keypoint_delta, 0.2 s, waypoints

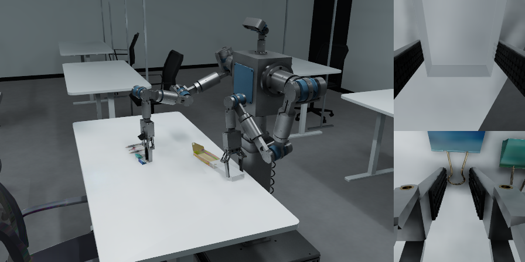R -258 846 1888, 0 100 1, -57 -1 82, 26. L 185 841 1689, 9 99 -14, 86 -1 52, 73. Camera 861, 0 34 94, 100 0 0

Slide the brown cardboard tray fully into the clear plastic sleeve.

R500500500503500495498500503 L500500500493500496508500505
